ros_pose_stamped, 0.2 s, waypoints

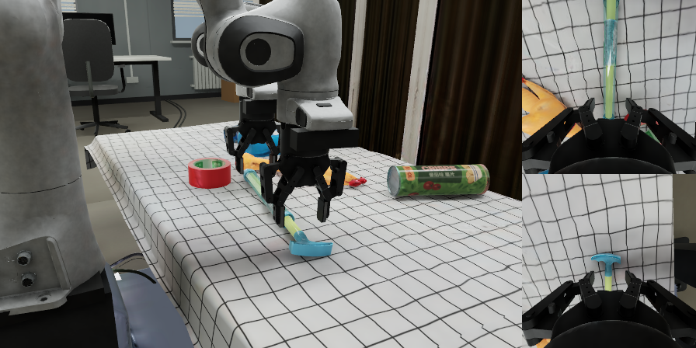R 364 -335 64, -1 0 -100, -98 18 1, 63. L 417 -70 65, -1 0 -100, -98 18 1, 62. Camera 25 -843 337, 44 84 -32, 89 -46 1
right_pose: {position: {x: 0.3636, y: -0.3348, z: 0.0637}, orientation: {x: 0.640, y: -0.769, z: -0.003, w: 0.004}}
right_gripper: {position: 0.0627}
left_pose: {position: {x: 0.4171, y: -0.0698, z: 0.0655}, orientation: {x: 0.641, y: -0.767, z: -0.003, w: 0.001}}
left_gripper: {position: 0.0624}

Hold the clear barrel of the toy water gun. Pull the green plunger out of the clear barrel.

right_pose: {position: {x: 0.3657, y: -0.3351, z: 0.0552}, orientation: {x: 0.636, y: -0.772, z: -0.004, w: 0.003}}
right_gripper: {position: 0.0628}
left_pose: {position: {x: 0.4192, y: -0.0696, z: 0.0566}, orientation: {x: 0.638, y: -0.770, z: -0.003, w: -0.002}}
